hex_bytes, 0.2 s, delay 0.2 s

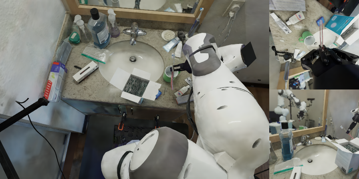R 206 727 362, -43 86 27, -89 -35 -30, 13. Camera 909, 1 94 33, 100 -1 0

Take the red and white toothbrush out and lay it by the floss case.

8847B781A8418319A2F88
